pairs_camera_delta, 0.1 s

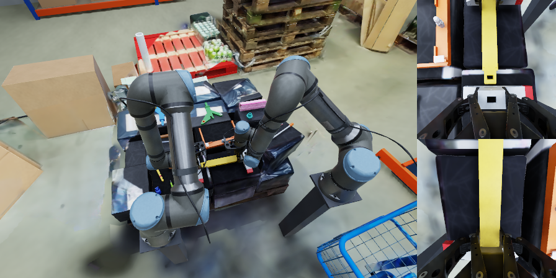R 186 125 1328, 1 61 79, -23 -77 59, 45. L -63 155 1275, 27 54 80, 22 78 -59, 57. Camera 1146, -1 -61 -79

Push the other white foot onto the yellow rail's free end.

R: position x=+0 y=+0 z=+0 grip=-40 | L: position x=+3 y=+1 z=+2 rotation rx=+0.0 ry=+0.1 rz=+0.1 grip=-40
